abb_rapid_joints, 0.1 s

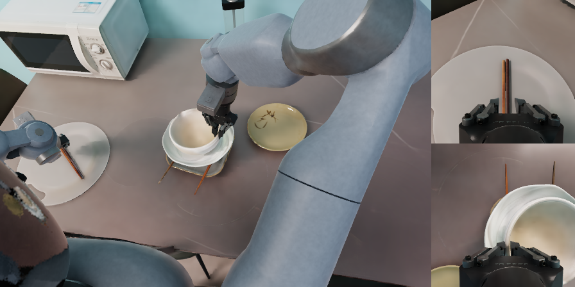R joints -115 -70 64 91 23 26 -42, 489 -101 138, -1 15 -99, 35 93 13, 9. L joints 131 27 -70 -107 -146 -17 -59, 493 446 55, 40 40 -82, 71 -71 0, 27. Camera 9 -211 858, 53 13 -84, 7 -99 -11
T_ROB_R: MoveAbsJ [-115.3,-69.6,63.8,91.0,23.4,26.1,-42.1], vmax, fine, tool0;
T_ROB_R: g_MoveTo 8.7;
T_ROB_L: MoveAbsJ [131.4,26.6,-70.3,-106.7,-146.2,-16.6,-58.5], vmax, fine, tool0;
T_ROB_L: g_MoveTo 27.3;

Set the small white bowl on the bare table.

T_ROB_R: MoveAbsJ [-115.7,-69.1,64.5,91.0,23.2,25.9,-42.7], vmax, fine, tool0;
T_ROB_R: g_MoveTo 0.0;
T_ROB_L: g_MoveTo 28.0;
